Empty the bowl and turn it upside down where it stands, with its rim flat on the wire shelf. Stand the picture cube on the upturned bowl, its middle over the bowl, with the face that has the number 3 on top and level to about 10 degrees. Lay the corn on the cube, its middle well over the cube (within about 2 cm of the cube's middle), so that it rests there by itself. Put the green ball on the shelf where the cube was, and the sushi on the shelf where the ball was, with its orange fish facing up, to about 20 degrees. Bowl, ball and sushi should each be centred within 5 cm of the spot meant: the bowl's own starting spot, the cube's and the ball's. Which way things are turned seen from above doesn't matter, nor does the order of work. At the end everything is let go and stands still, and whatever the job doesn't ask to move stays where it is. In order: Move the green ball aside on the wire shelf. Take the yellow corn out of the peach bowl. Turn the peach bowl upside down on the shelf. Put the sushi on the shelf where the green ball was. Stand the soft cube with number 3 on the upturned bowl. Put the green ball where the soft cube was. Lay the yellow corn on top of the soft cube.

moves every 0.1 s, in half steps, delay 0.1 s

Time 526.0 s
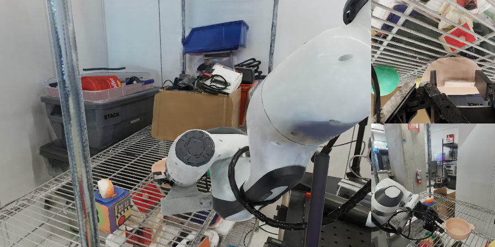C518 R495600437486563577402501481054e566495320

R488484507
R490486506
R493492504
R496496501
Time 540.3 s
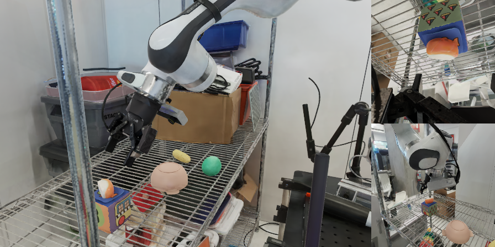C518 R460570406454581464565504424089e588460405

R497538532487514503500
R497540532492514500500
R497540532494512498500
R497540532494512498500
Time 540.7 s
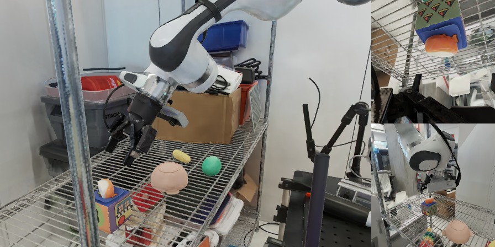C518 R460570406453579462565502424089e589461407

R497540532496512499500
R497536532496512499500
R497528526498510499500
R495516517500506500500
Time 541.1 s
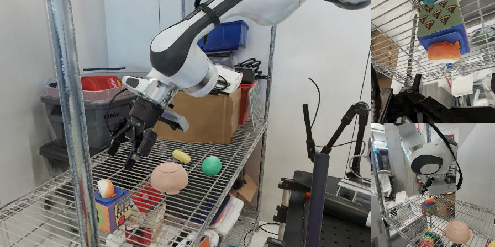C518 R460574409451579462562500421089e589464409

R494504507
R496496501
R499494498
R499494496
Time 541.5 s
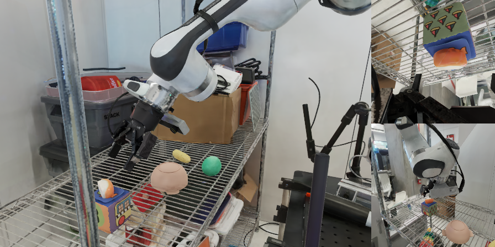C518 R459575410450578462560500420089e588465410

R502496494
R503498497
R504498499
R508498502
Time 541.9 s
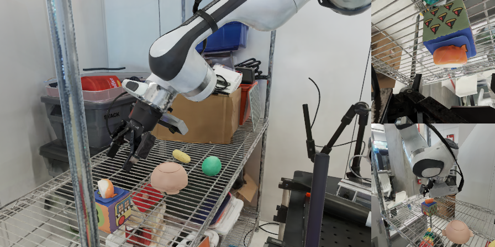C518 R458575409450578462561500420089e588465410

R508498502
R508498502
R506500500
R507500498
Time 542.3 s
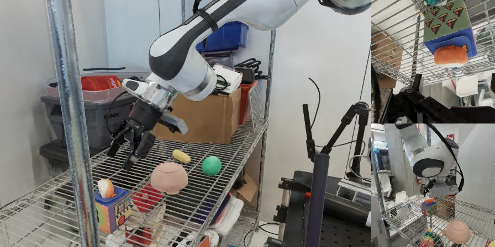C518 R459575410450578463560500420089e588465409

R507502496
R507502496
R505502497
hold
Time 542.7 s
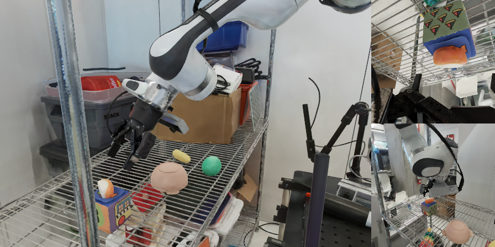C518 R459575410451579463560500420089e588465409

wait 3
R487508501
R475516501
R462534494
R453546489500502500500
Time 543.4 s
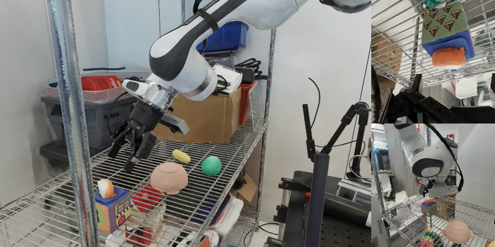C518 R459576410451579463560500420089e587465408

R455546490
R455550490
R458548494
R461546499
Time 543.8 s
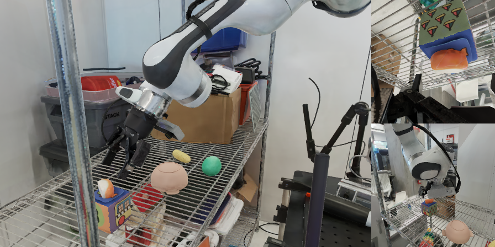C518 R456581406452580463560499420089e584468407

R463542500
R464538502
R471534500
R476532497
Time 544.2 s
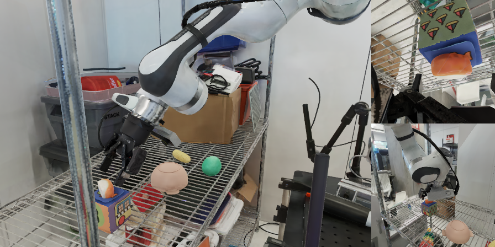C518 R454584405452580463560499420089e582471406

R480532497
R483534495
R484530498
R484526500
